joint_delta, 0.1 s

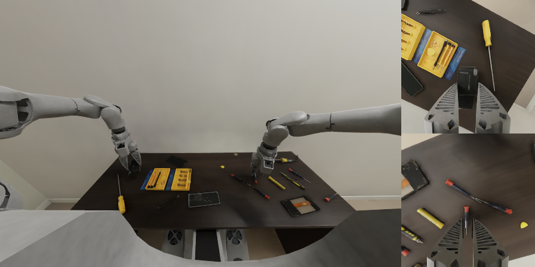R joints 17 -69 -125 -109 -26 25 58, 218 -308 39, 14 -4 -99, 31 95 0, 26. L joints -16 60 121 -65 14 -57 -57, 253 430 80, 0 0 -100, -46 89 0, 57. Base. Camera -239 23 592, 86 0 -50, 0 -100 0

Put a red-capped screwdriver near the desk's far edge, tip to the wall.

R489507498508500490493501 L499477506469427597445489 B500500500
